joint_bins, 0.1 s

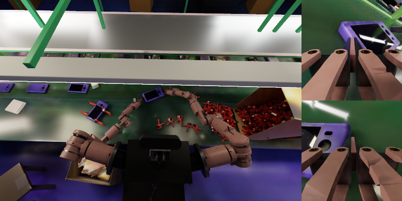R joints -47 92 91 -33 47 36 -44, 663 -78 33, 56 51 -66, 58 -81 -13, 0. L joints -90 -108 115 -84 29 25 -56, 560 130 28, 77 -45 -45, -20 -84 50, 0. Camera -129 31 1253, 48 1 -88, 3 -100 0

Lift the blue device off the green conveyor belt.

128 129 128 130 128 127 127 0 127 128 127 130 128 126 128 0
